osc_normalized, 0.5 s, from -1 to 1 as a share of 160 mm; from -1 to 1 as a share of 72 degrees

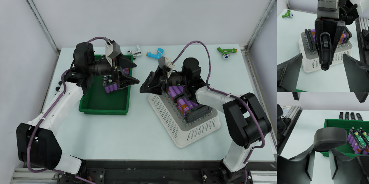R 314 22 235, -9 100 0, 100 9 -1, 26. L 324 63 322, 15 -98 -11, -98 -16 8, 79. Camera -177 4 963, 54 6 -84, 2 -100 -6

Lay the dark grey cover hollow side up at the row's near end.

[0.000, 0.000, 0.000, 0.000, 0.000, 0.000, 1.00, 0.016, -0.223, -0.076, -0.006, -0.021, -0.007, -0.84]
